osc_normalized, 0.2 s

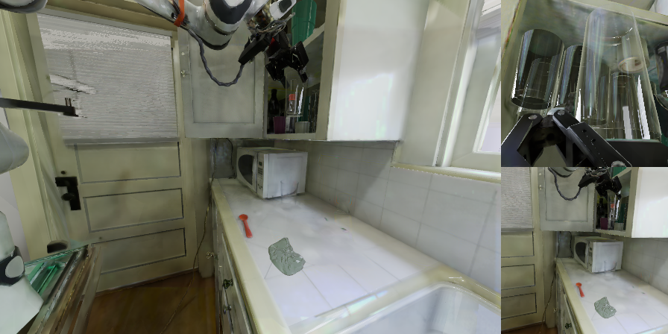R 733 -76 529, 69 -4 -72, 4 100 -2, 74. Camera 289 -475 353, 54 82 -19, 83 -55 1

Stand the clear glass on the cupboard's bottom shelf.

[0.105, -0.041, -0.126, 0.022, -0.005, -0.039, 0.24]
